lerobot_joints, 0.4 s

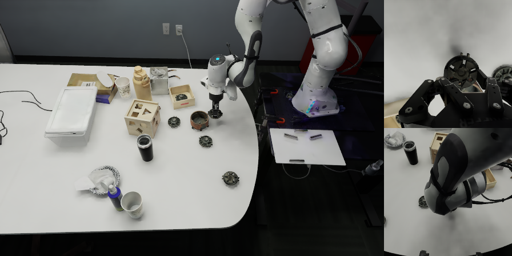R joints -19 35 11 -136 -42 167 31, 450 -6 92, -4 -2 -100, 1 100 -2, 58. Camera 533 977 1140, 3 -64 -77, -100 -4 0
{"j1.pos": -19.4, "j2.pos": 35.3, "j3.pos": 11.4, "j4.pos": -136.4, "j5.pos": -42.0, "j6.pos": 166.5, "j7.pos": 30.8, "grip.pos": 67}

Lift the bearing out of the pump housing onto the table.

{"j1.pos": -6.5, "j2.pos": 40.8, "j3.pos": -4.0, "j4.pos": -140.1, "j5.pos": -50.0, "j6.pos": 181.8, "j7.pos": 40.8, "grip.pos": 21}
